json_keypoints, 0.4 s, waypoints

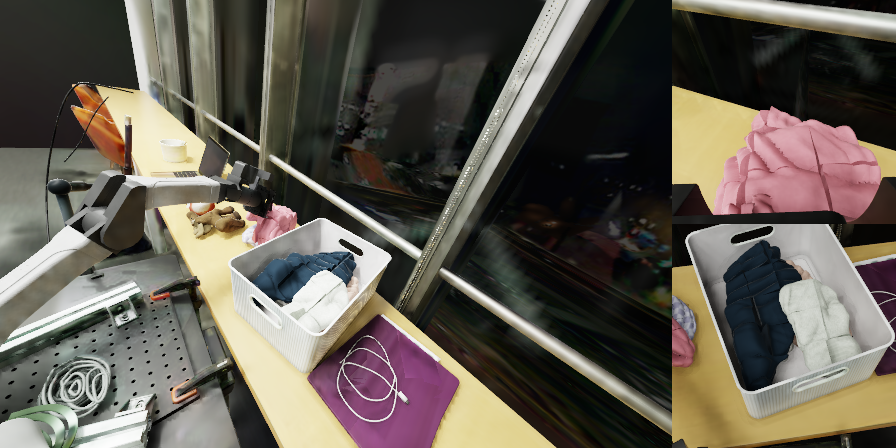R 608 344 110, 77 44 -47, 50 -87 1, 44. Camera 300 -398 566, 59 65 -49, 80 -56 21
{"arm": {"points": [516.2, 291.8, 166.1, 592.0, 372.2, 109.3, 624.1, 316.7, 109.8]}}

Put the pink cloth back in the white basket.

{"arm": {"points": [511.4, 289.2, 195.8, 599.8, 351.8, 143.3, 609.8, 334.5, 143.4]}}
